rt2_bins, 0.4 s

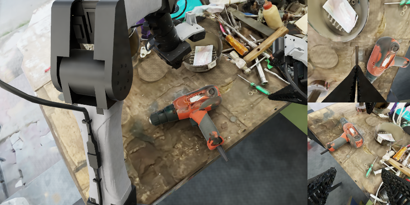R 336 -100 135, 10 74 -67, 99 -13 0, 94. L 409 141 116, -2 -12 -99, -75 -66 9, 4. Camera -9 41 677, 46 24 -86, 10 -97 -22

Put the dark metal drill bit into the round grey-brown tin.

0 118 93 136 139 132 88 0 171 110 113 125 116 133 255
